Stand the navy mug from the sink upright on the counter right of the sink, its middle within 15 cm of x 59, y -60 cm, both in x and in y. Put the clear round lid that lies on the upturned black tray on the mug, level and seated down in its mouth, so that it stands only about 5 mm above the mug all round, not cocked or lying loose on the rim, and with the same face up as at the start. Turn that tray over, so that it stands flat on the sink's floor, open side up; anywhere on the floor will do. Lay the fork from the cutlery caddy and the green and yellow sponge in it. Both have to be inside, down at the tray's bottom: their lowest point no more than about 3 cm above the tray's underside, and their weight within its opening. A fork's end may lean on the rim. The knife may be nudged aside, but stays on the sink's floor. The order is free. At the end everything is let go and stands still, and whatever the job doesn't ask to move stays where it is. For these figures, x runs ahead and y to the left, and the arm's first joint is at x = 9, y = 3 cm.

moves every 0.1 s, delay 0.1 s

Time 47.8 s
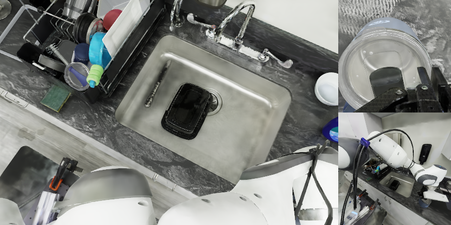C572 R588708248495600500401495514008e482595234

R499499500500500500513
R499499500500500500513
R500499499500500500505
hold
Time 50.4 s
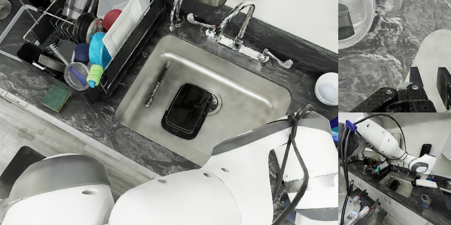C572 R573695266492600500401492512021e471584237

R468503523499502497500
R467503524499502497500
R464505527499502497500
R470503521499502497500
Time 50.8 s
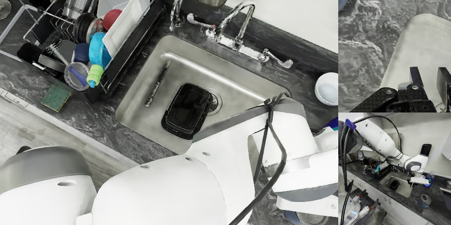C572 R565697274492600500401492513021e467581239

R469505522499502497500
R468506523499503497500
R465508526499503498500
R471506520499502497500
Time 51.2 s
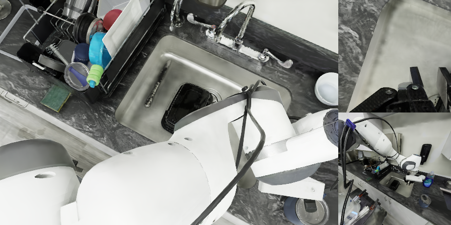C572 R557699282491600500401491514021e464580241

R470507522500503498500
R470508523500503498500
R467509527500504499500
R473507521500504498500
